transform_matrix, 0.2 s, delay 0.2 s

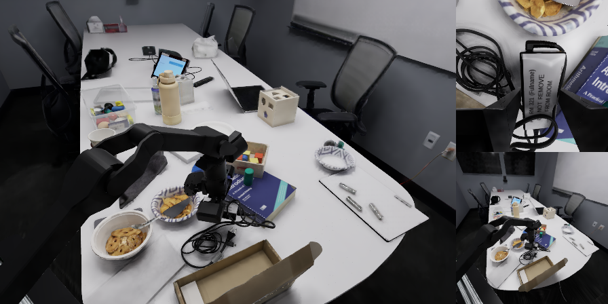R 517 -40 77, 12 -1 -99, 92 38 10, 43. Camera 106 -337 637, 68 45 -58, 57 -82 3
matrix: -0.375 0.920 0.116 0.517 0.925 0.379 -0.008 -0.040 -0.051 0.105 -0.993 0.077; gripper: 0.043

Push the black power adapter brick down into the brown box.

matrix: -0.375 0.919 0.123 0.515 0.925 0.379 -0.014 -0.042 -0.059 0.109 -0.992 0.105; gripper: 0.000
